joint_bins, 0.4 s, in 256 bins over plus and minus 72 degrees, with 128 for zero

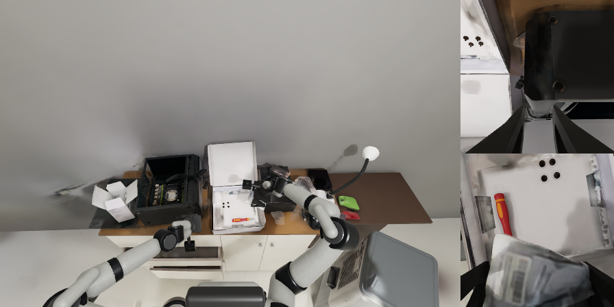R joints 30 150 55 -117 88 16 -46, 473 -109 170, 6 46 -89, 99 -12 0, 79. L joints -109 82 -109 -138 -60 -11 -45, 339 177 224, 64 6 -76, -9 100 0, 24. Camera -73 -32 1127, 66 4 -75, 2 -100 -3

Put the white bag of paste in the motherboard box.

147 148 144 150 133 131 131 208 128 128 128 128 128 128 128 68
